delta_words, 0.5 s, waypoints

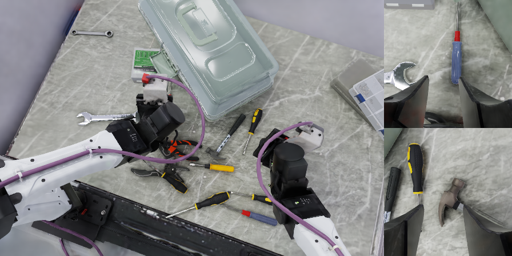R 233 691 102, 23 64 73, 90 15 -41, 50. L -87 697 199, 4 68 73, 100 -2 -4, 39. Camera 763, 1 98 21, 100 -1 0

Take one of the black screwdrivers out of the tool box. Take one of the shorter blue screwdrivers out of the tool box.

R left 28 up 2 away 30 tipnear 3 ccw 2 tipleft 1 close 10 L right 16 down 1 away 3 tipnear 2 tipleft 1 close 1
